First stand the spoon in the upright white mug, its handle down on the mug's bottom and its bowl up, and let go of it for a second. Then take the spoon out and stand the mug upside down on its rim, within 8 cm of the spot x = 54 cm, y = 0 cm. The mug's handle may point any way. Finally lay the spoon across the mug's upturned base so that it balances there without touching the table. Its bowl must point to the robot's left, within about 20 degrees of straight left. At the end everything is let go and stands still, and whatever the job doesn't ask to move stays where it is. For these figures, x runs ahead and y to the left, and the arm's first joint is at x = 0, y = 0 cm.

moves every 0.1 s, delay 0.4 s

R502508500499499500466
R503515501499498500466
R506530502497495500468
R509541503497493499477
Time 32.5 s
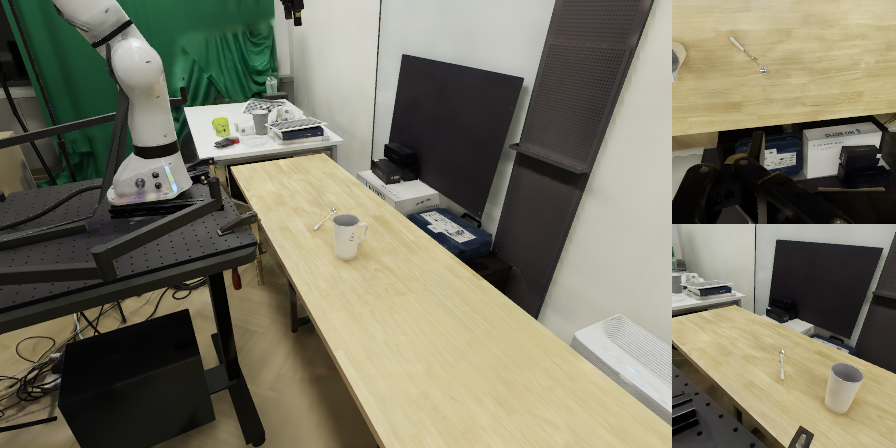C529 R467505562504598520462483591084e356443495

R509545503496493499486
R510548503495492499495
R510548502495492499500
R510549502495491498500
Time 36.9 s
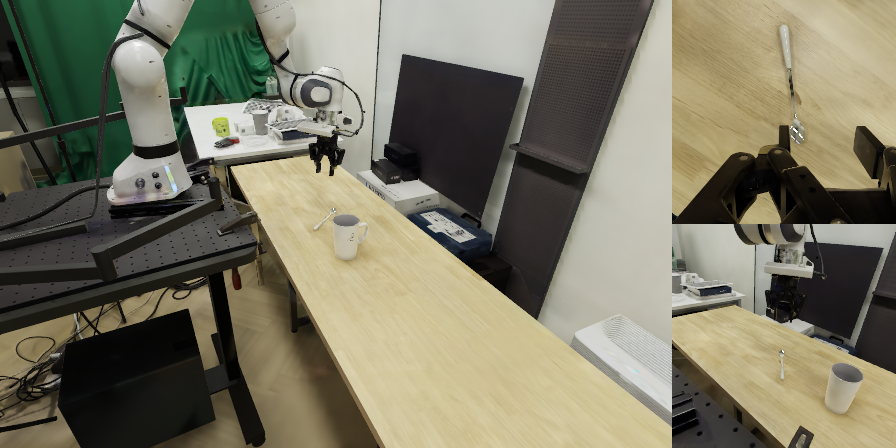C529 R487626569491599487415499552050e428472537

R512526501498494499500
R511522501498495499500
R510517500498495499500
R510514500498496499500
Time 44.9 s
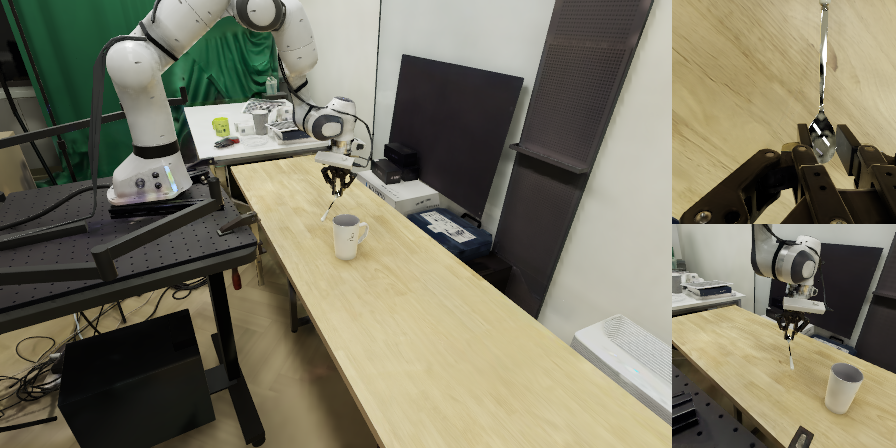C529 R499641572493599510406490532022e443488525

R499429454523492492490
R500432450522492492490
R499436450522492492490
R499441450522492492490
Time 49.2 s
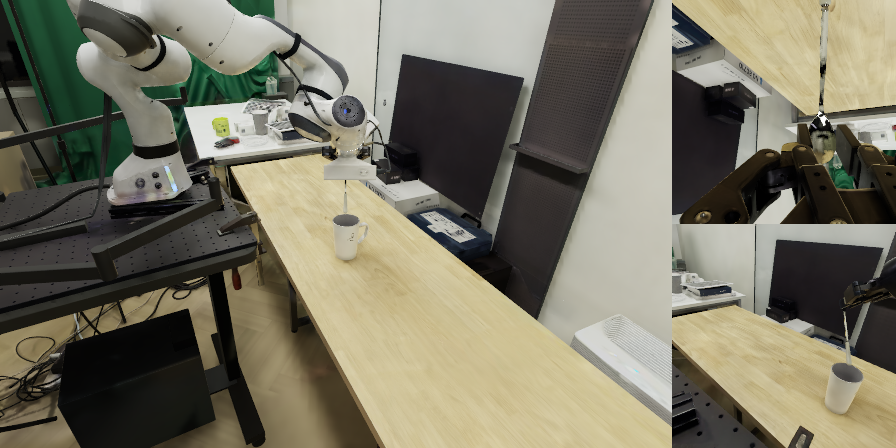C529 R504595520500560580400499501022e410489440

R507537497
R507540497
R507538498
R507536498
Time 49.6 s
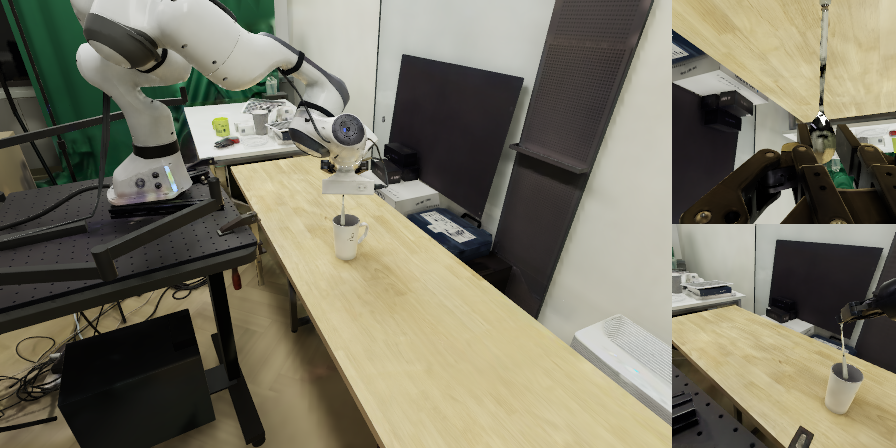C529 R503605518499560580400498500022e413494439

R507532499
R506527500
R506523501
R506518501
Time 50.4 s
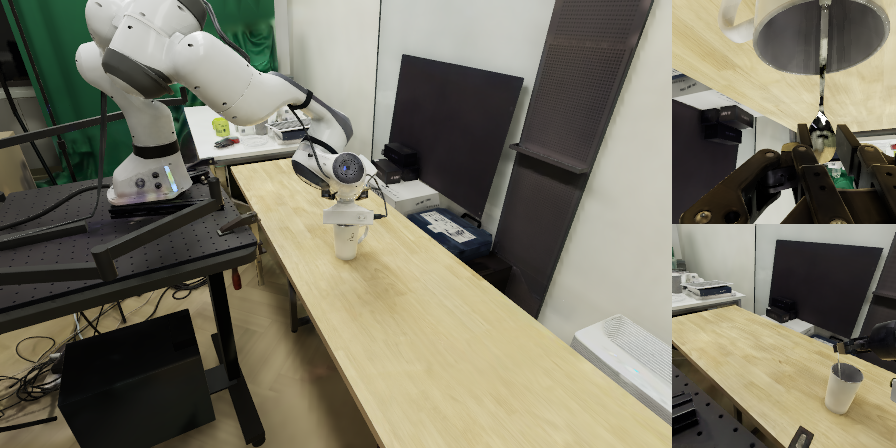C529 R504623515499560580400498500022e418506438

R504511503
R504511503
R504508503
R504506503
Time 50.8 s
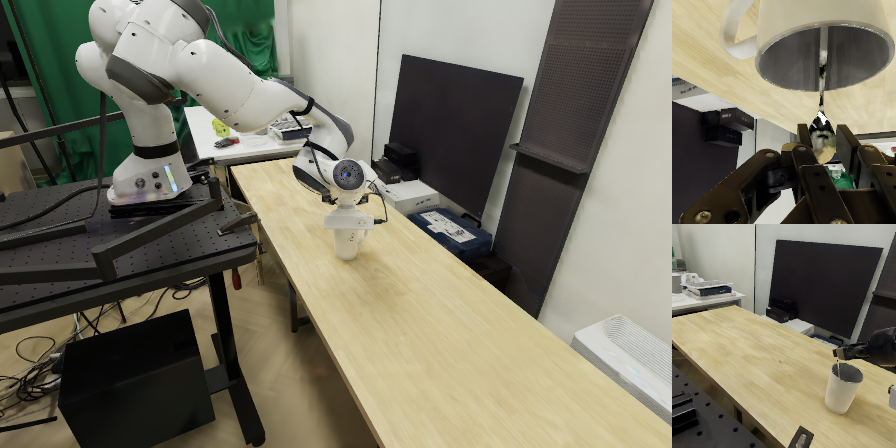C529 R504626515499560580400498500022e419508438

R503504503
R503503503
R502503503
R501502503
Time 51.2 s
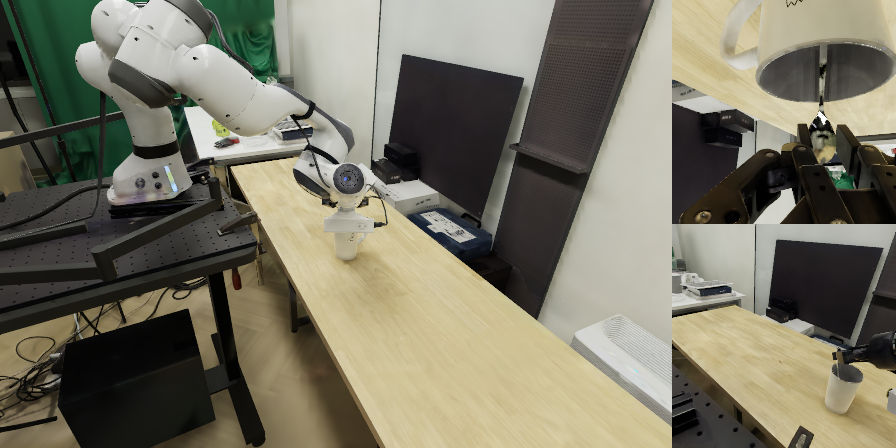C529 R504628515499560580400498500022e419510438

hold
hold
hold
hold
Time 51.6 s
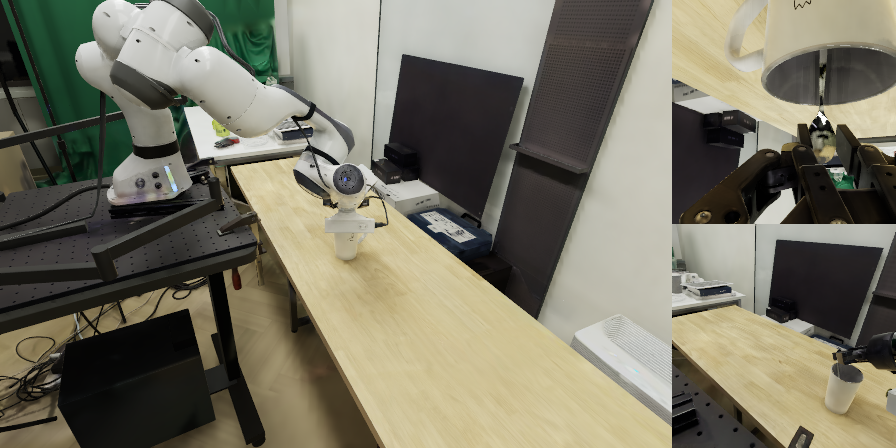C529 R505629516500560580400500501022e420510438

R499501501501500500524
R499501501501500500524
R499501500501500500524
R499500500500500500516
R500498499500500500508
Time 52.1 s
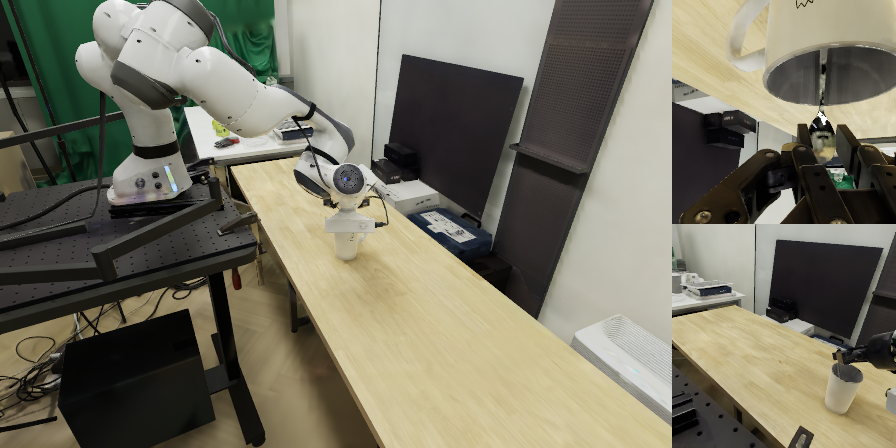C529 R505629516500560580400500501022e420511438

R501497499
R501496499
R501496499
R501496499
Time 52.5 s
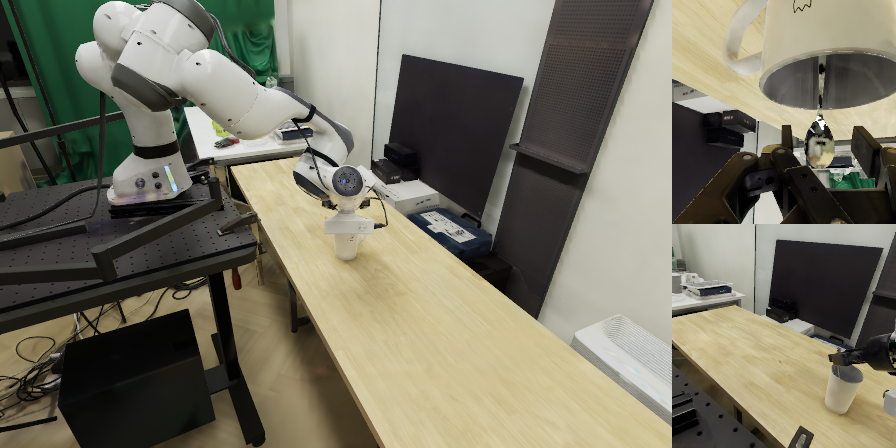C529 R505630516501560580400500501046e420511438

R501496499
R500497499
R500497499
R499498499
R499498499
R498498499
R498499500
R498499501
R498499501
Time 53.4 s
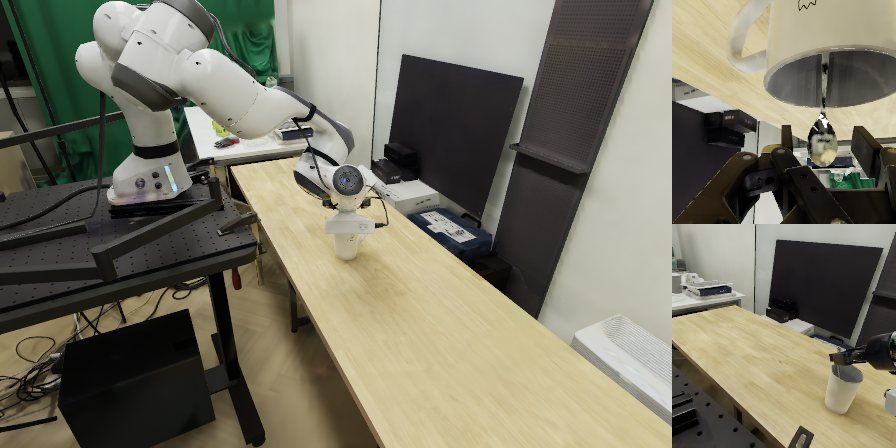C529 R505629516501560580400501501046e420511438

R498499501
R498499501
R498499501
hold
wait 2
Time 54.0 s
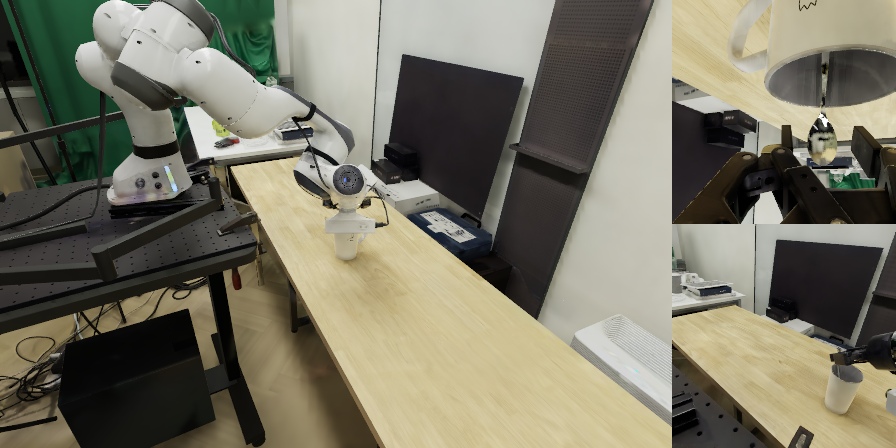C529 R505629516501560580400500500046e420511438

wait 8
R501500501501499500500
R501500503501498500500
R501500503501498500460
R502500502501498500460
R503501501500499500460
R503502500500499500466
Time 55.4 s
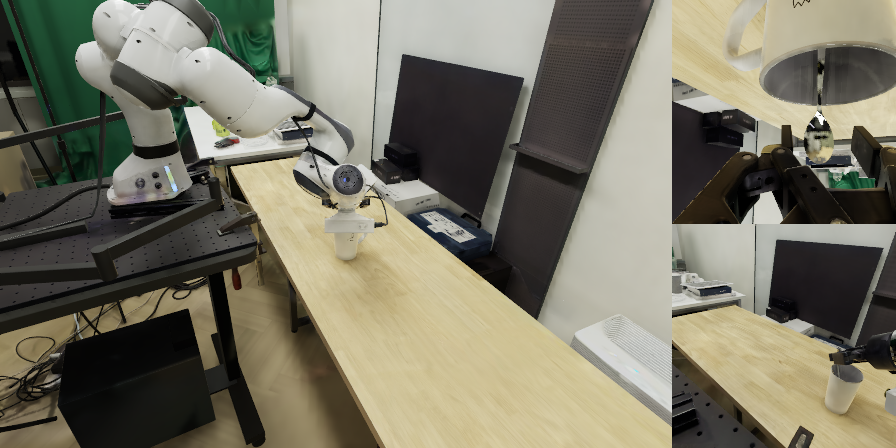C529 R504629516500559580400500500046e420511438

R504502499500499500475
R504502499500499500478
R504502499500499500478
R504503500500499499478
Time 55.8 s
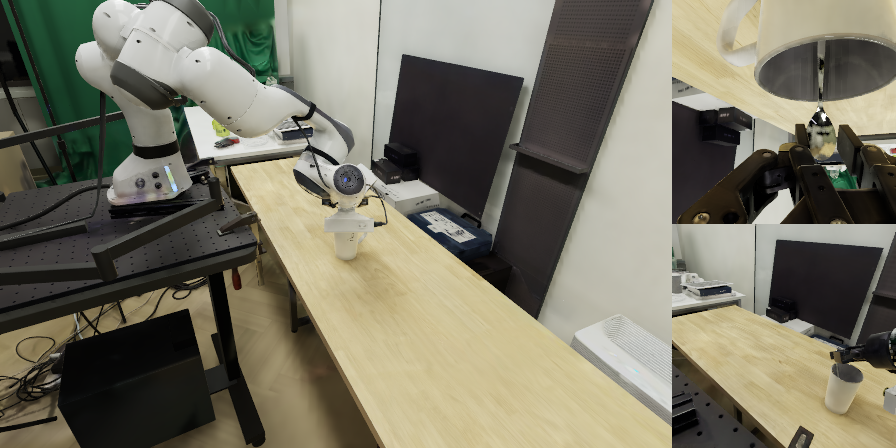C529 R504628517499559581400499499023e420510438

R503503501
R502503501
R500503501
R500503500
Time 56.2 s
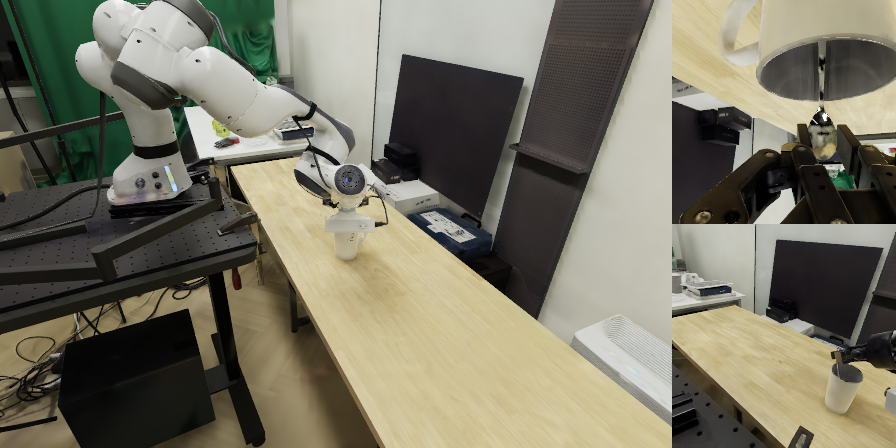C529 R504628516498559581400499498023e420510438

R499503500
R499503499
R499503500
hold
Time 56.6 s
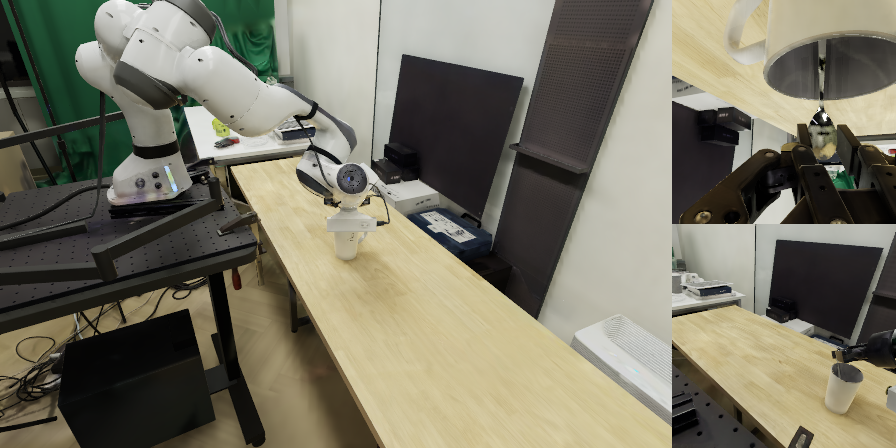C529 R505628517498559581400499498023e421511439

hold
hold
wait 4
R500498498501501500490
R500495497502501500490
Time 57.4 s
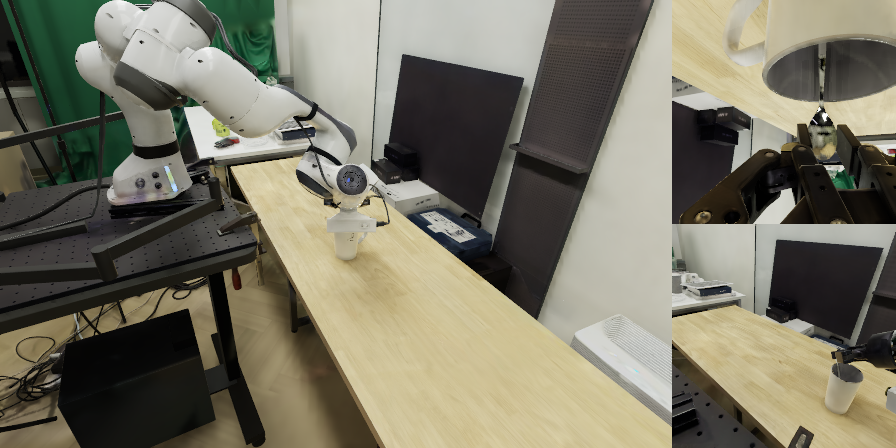C529 R505628517498559581400500498023e420511439

R500484496504501501490
R500474495505501501490
R501456499505501501490
R503439504503501500490
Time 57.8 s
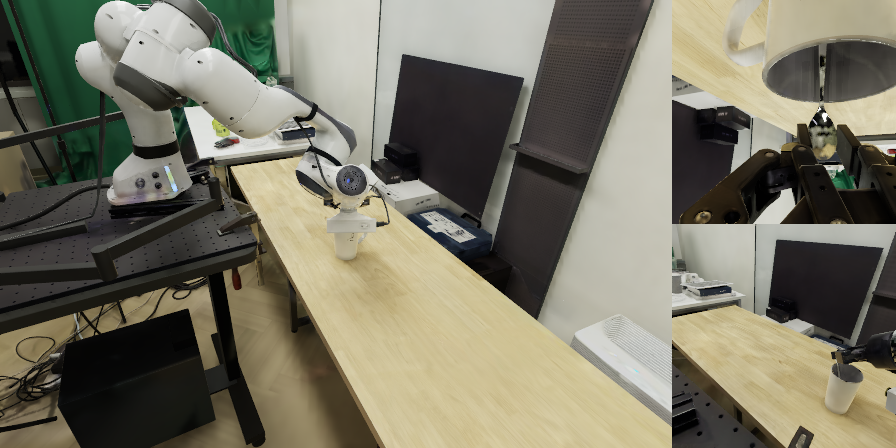C529 R505628517498558581400500498023e420511438

R502425511500500500490
R496417516497500502490
R489413517492499503490
R484413516488499504490
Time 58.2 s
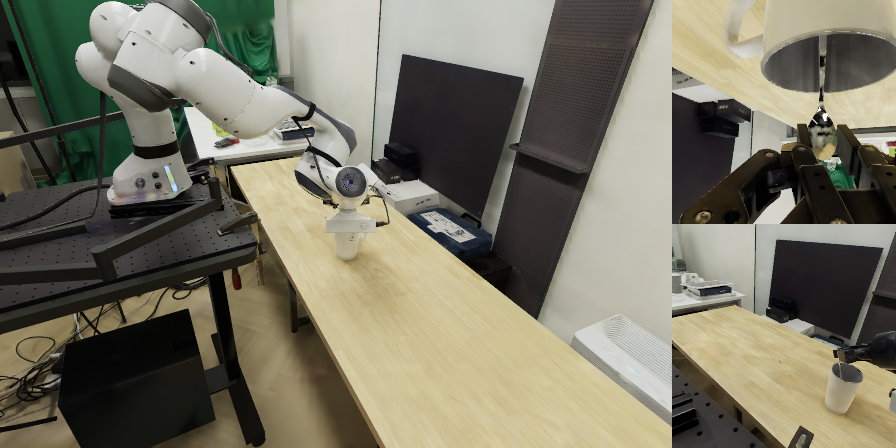C529 R506623515499555584400501498023e417509437

R478416513482499505490
R473420511477500505490
R464444514473500505490
R455468518470501504490
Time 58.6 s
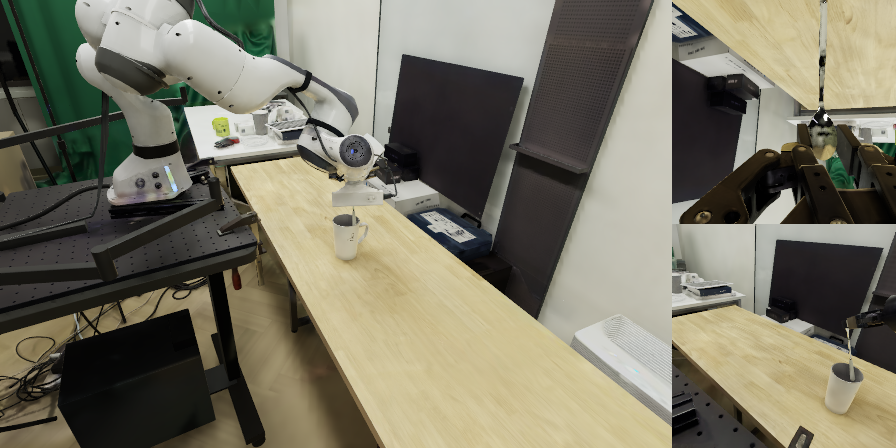C529 R510600520501554584400505498023e413498438

R453503518470502504490
R456528515472503503490
R461542512474504503490
R472534505480504502490
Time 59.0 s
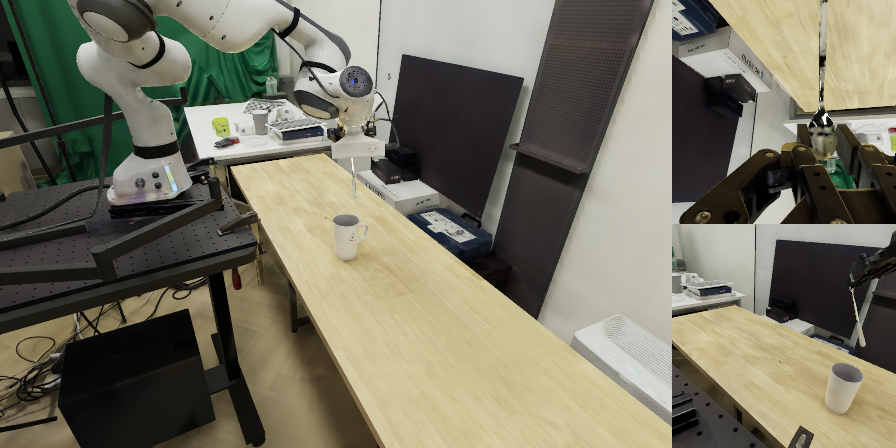C529 R506578526499567575400505495023e408478446

R478536502481503501490
R482538500481503500490
R483543501479503500490
R485535501482503500490
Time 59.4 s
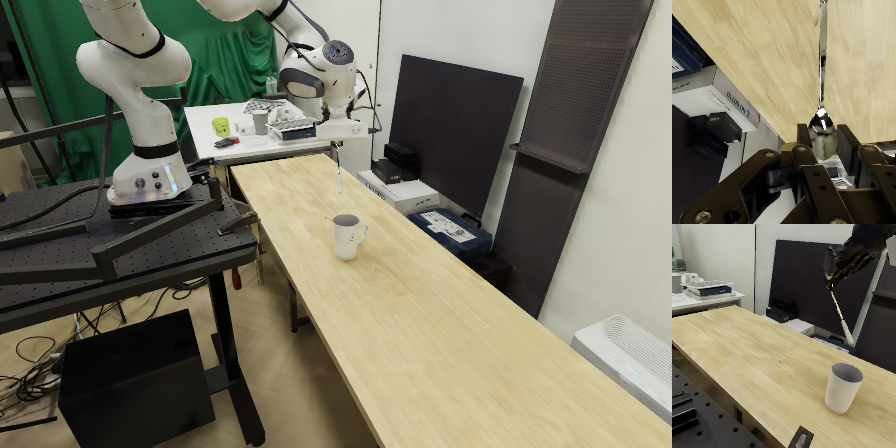C529 R496586533498580560400502494023e408465458

R486534503481502499490
R487534501481502499490
R486538500479502498490
R488528500483502498490
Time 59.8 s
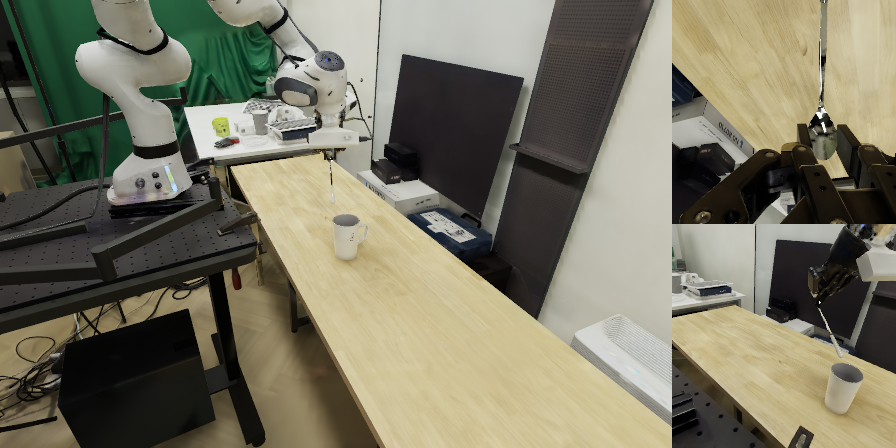C529 R491598536498587550400501494023e415464466

R489527502483502498490
R490528501483503497490
R490533501482503497490
R493524503485503497490
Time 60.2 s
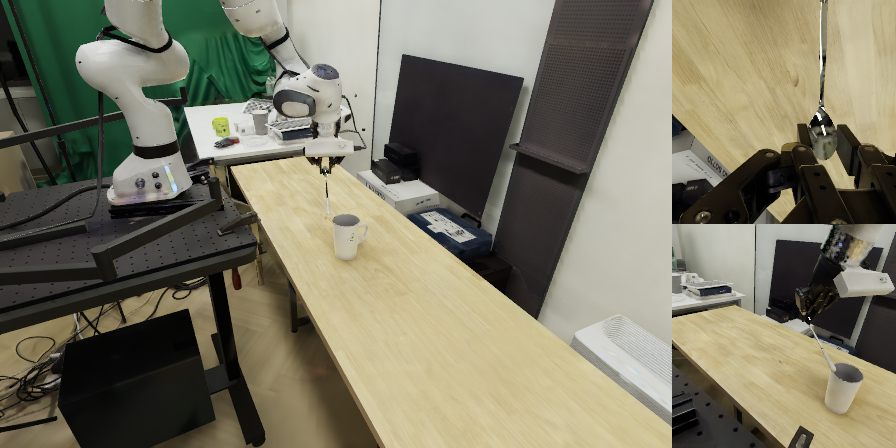C529 R488611538497593537400500493023e424465477

R494524506486502497490
R496527507486502497490
R497534507485503497490
R498529509489503497490
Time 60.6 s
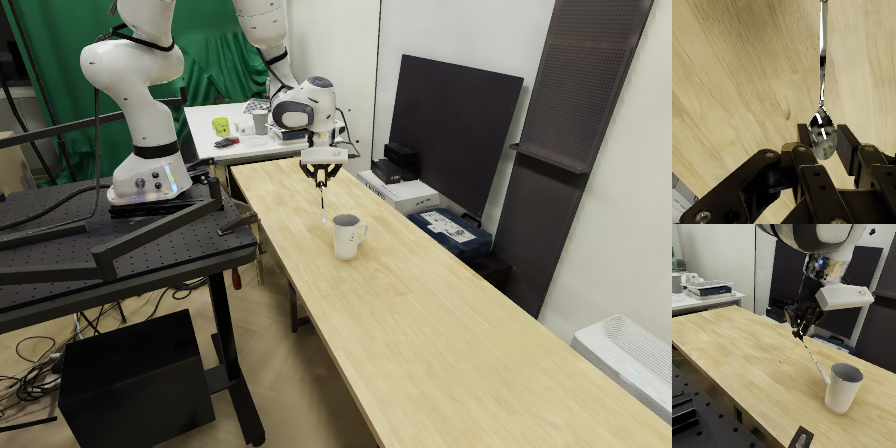C529 R484623538497597523400499492023e431467491

R498534511489503497490
R499537510489503498490
R499543508487503498490
R500535509490502497490
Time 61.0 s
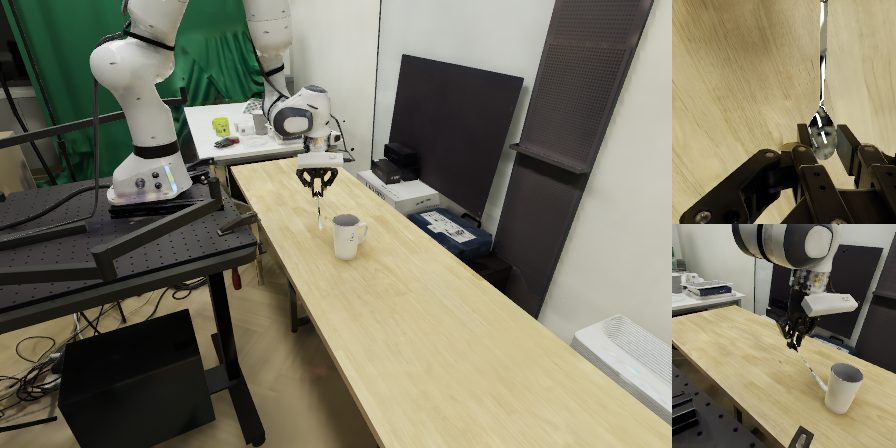C529 R481633539498600508400499491023e435470508

R501537510490502497490
R501536508491502497490
R502535506491503497490
R502532506492503497490
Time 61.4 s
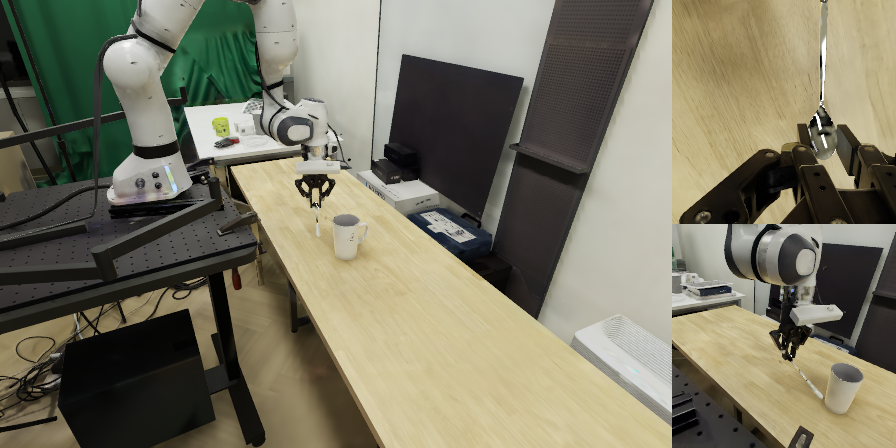C529 R479644540498600496400498491023e438478525

R502523506494504498490
R502519505496504498490
R501515504497505498490
R501512503497505499490
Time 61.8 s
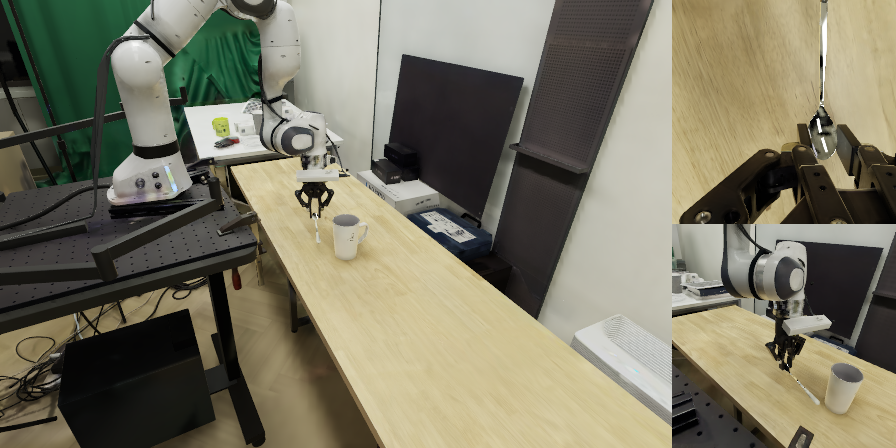C529 R479654541500599486401498489023e439487537

R500511504498505499490
R499509505498505499490
R498509504498505499490
R497506504498505499490
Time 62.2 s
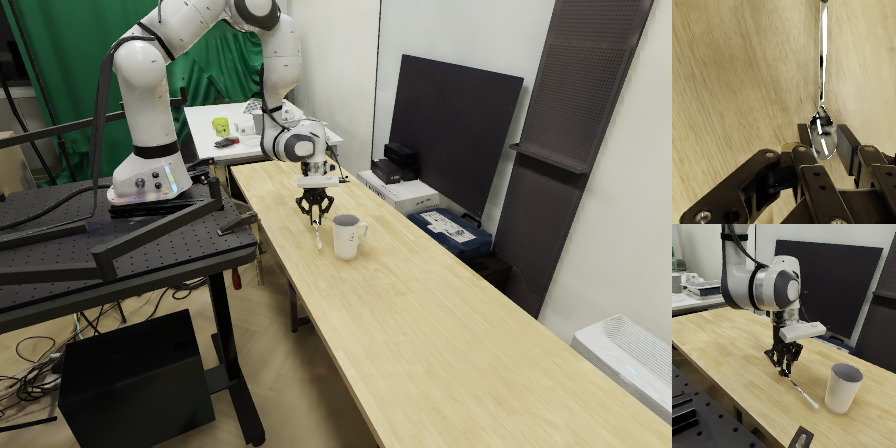C529 R479660541501598482401499489023e439493543

R497506504498505499490
R497505504499505499490
R497503504499505500490
R497501504500505500490
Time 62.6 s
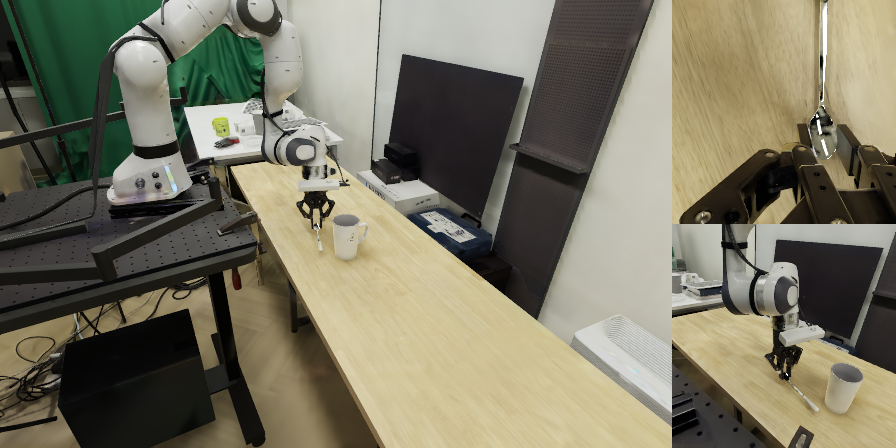C529 R480664542501598480401499488023e439497545

R497499504500505500490
R497498504500505499490
R496497504500506500490
R496497504500506500490
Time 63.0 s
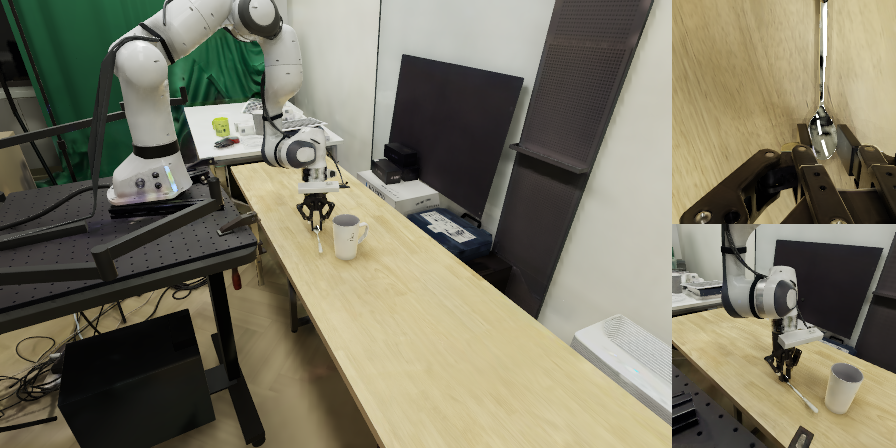C529 R480665542502598479401499488023e439499547

R496497504500505500490
R496497504500503500490
R497497503
R497497502
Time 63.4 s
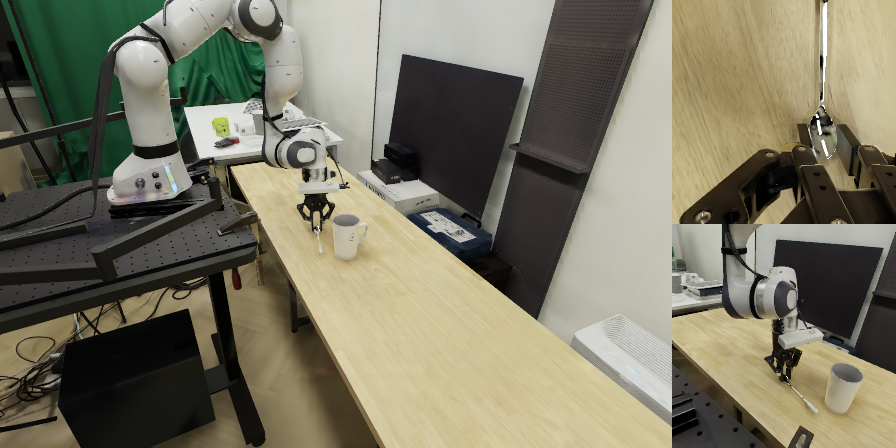C529 R480666542501598479400499490023e439499547

R498497501
R499497500
R499497500
R499497500
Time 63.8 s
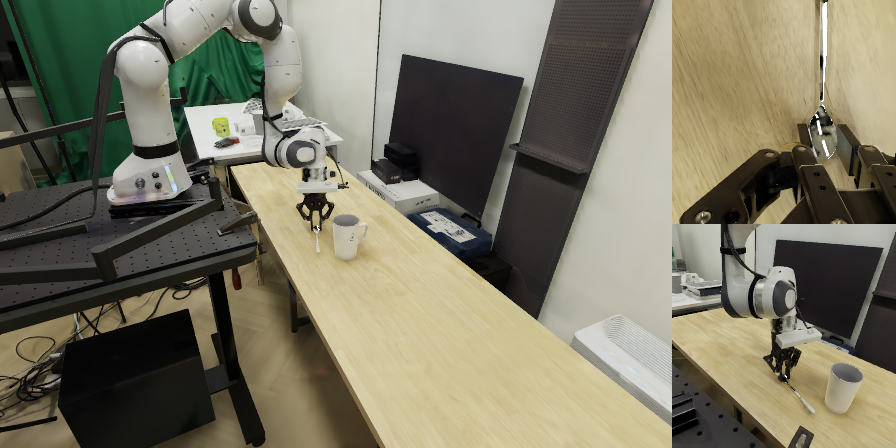C529 R479666543501598478400500493023e438499548

R499498500
R498498499
R498499499
R497499499
hold
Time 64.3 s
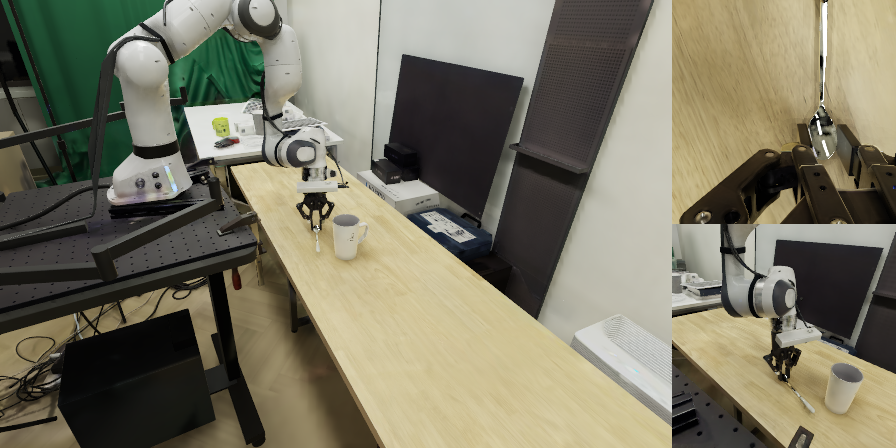C529 R479665543501598478400500493023e438498548

hold
hold
hold
hold
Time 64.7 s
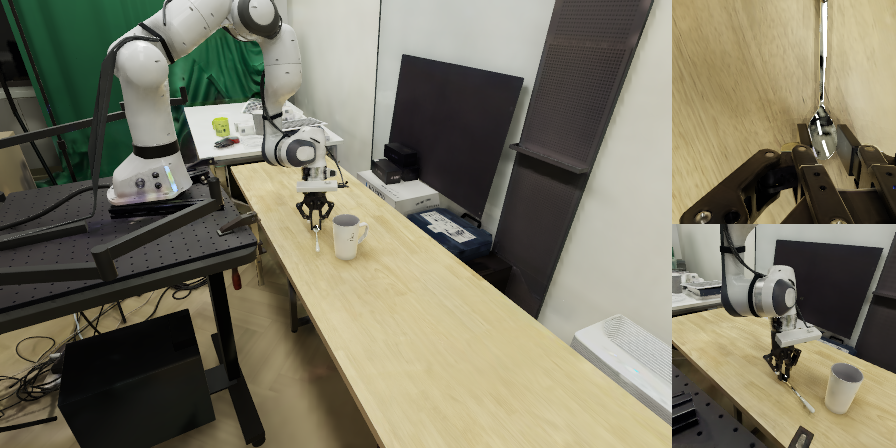C529 R479665543501598478400499493023e438498548

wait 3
R501501500501499500524
R501501500501499500524
R501501500501499500524
R501500500500500499516
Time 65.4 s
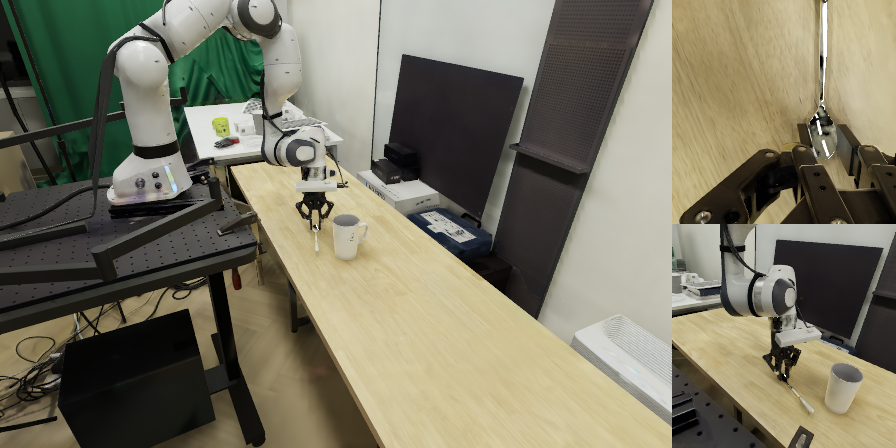C529 R479665542501598479400499493023e438498547

R501500501500500499508
hold
hold
hold
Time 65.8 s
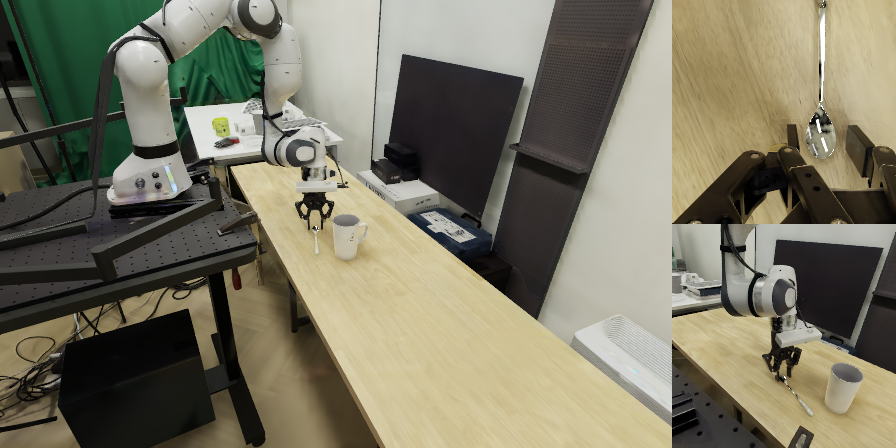C529 R479665542500598479400499493046e438498547

hold
hold
hold
hold
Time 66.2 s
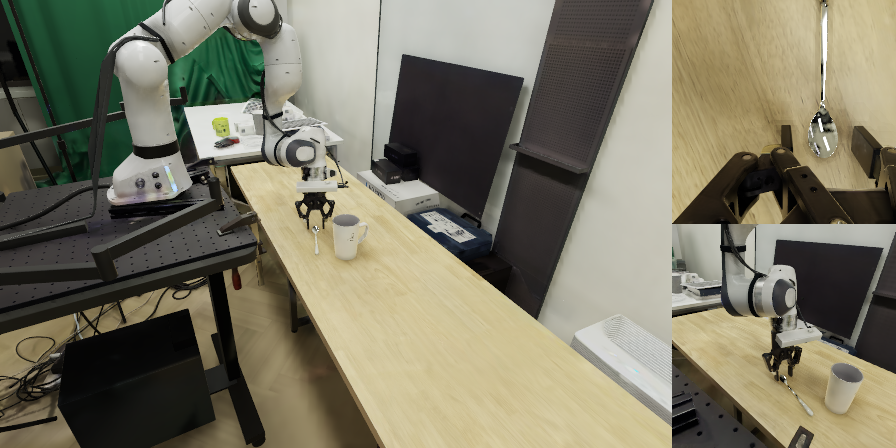C529 R479665543501598479400499493046e438498547

R502494499500502500500
R502487500500504500500
R506473499500510500500
R508459497500515501500
R512449491500522503500
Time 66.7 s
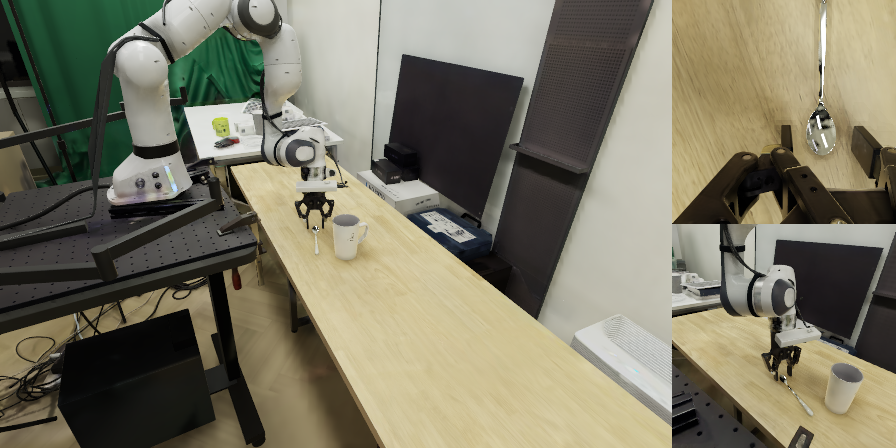C529 R478665543501598479400499492046e438497547

R515443487500526504500
R518443483501528505500
R520445481501529505500
R522450479500529505500
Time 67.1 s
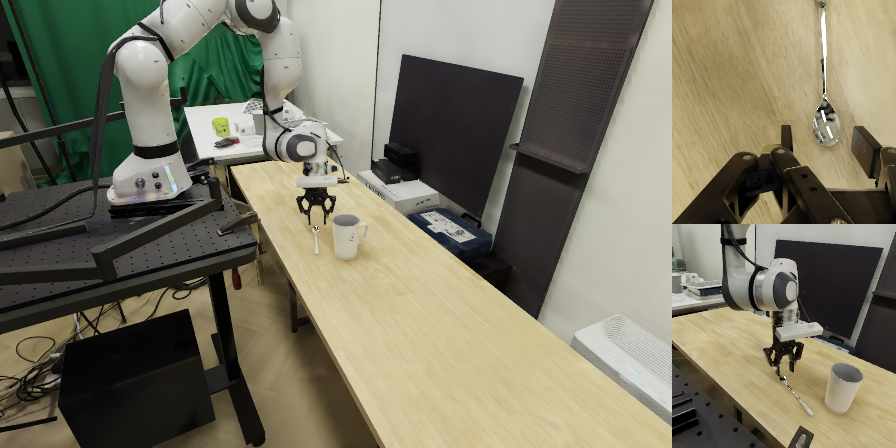C529 R482657543500598479400501503046e437491544

R524454478500530505500
R528459479499529505500
R532462478499529505500
R535467476498528505500
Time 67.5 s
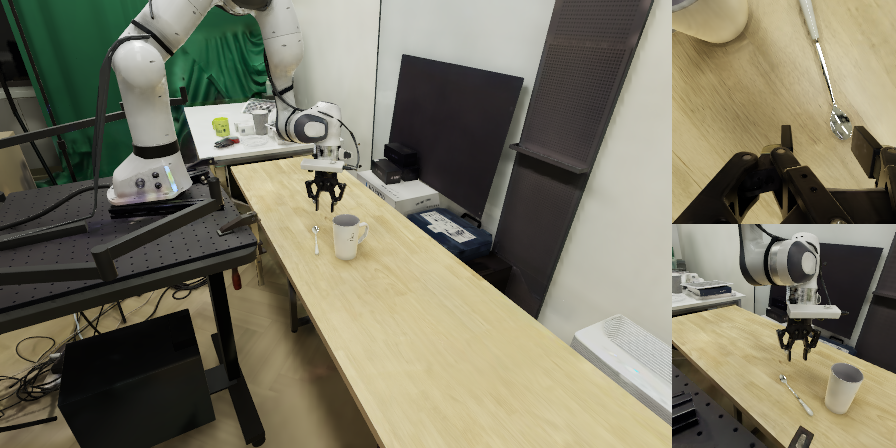C529 R489641536492598480405499530046e435480536

R536471475497527505500
R529480481498521504500
R530485481497521504500
R532489479497522504500
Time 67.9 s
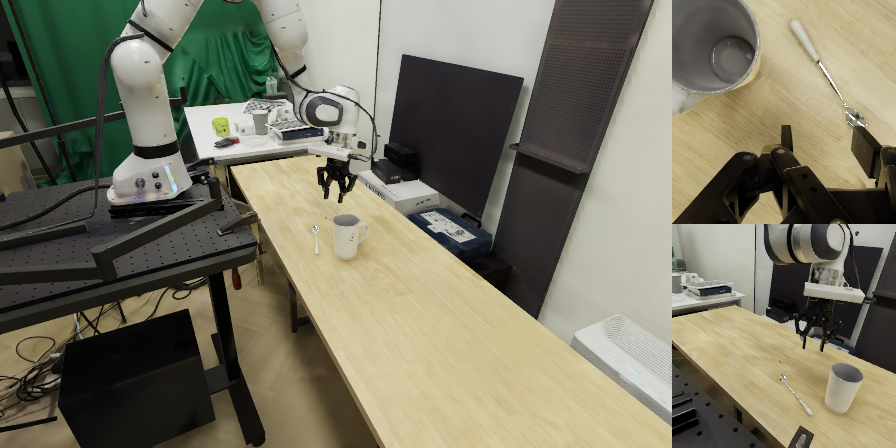C529 R497629529484597482417496555046e434475530

R529494483497518504500
R533502480497519504500
R533509480496519504500
R531513482496517504500
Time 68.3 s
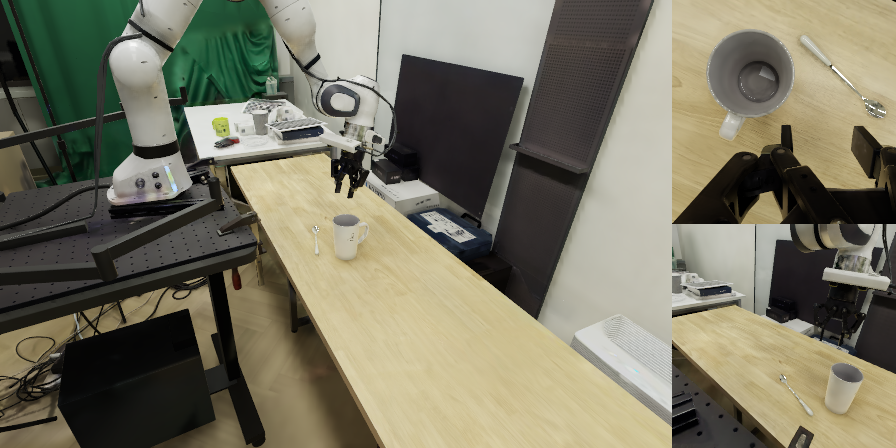C529 R504622522477596483430496572046e436475526

R528518485497515504500
R524521489497514504500
R521522492498512504500
R518520493498510503500
